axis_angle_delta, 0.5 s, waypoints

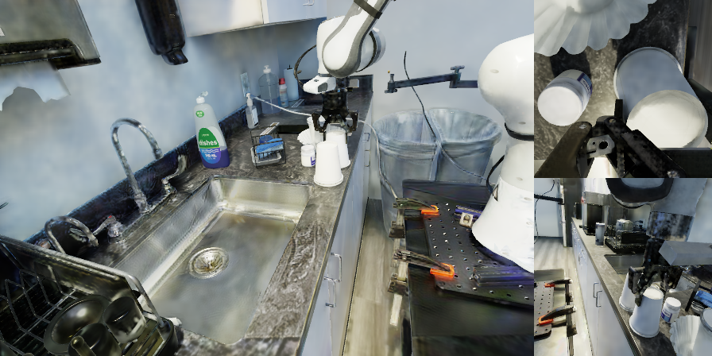R 401 -263 88, -1 0 -100, -100 5 1, 67. Camera 277 564 431, 37 -80 -48, -93 -35 -14

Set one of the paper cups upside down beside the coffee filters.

position: 0.3 0.4 -0.5; rotation: 0.19 -0.94 0.29 0.4; gripper: 6.8
